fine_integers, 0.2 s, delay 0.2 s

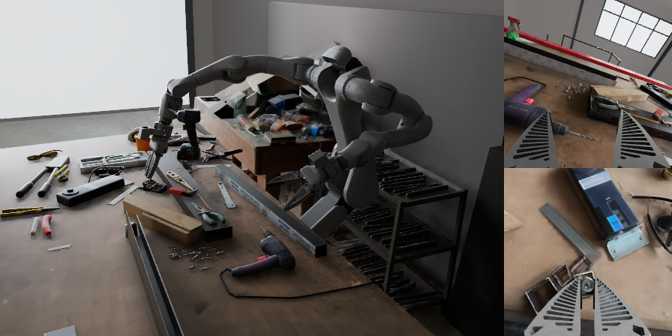R 699 -379 52, 35 6 -93, 16 -99 0, 22. L 353 252 152, 93 -3 -37, 10 -94 32, 119. Camera 977 1679 822, -33 -88 -34, -94 35 0
69867,-37867,5230,-30524,-2484,-5672,2163,35288,25246,15215,24098,3908,16214,11896

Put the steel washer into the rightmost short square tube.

70043,-37883,4205,-30509,-2573,-5715,1689,35288,25246,15215,24098,3908,16214,11829
